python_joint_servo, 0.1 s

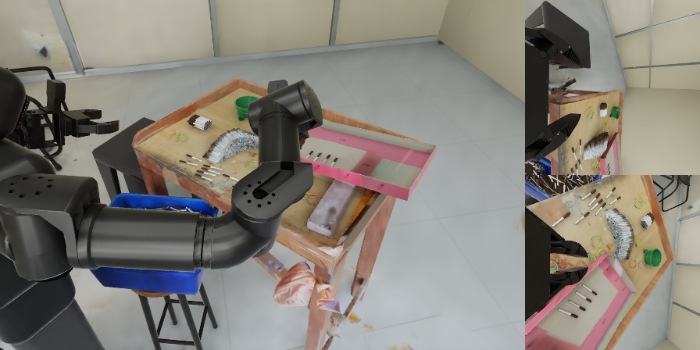R joints -83 -59 68 -91 -56 62 32, 602 -288 87, 47 37 -80, 69 -72 6, 22. L joints 3 7 10 -156 15 77 -4, 473 226 99, 94 -16 -31, -16 -99 3, 94. Camera -141 -671 695, 66 39 -64, 51 -86 0
right.servo_j([-1.444, -1.024, 1.180, -1.590, -0.974, 1.082, 0.552])
right.gripper.move(0.022)
left.servo_j([0.046, 0.126, 0.171, -2.725, 0.269, 1.351, -0.078])
left.gripper.move(0.094)

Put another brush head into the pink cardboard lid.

right.servo_j([-1.452, -1.082, 1.254, -1.645, -0.864, 0.945, 0.752])
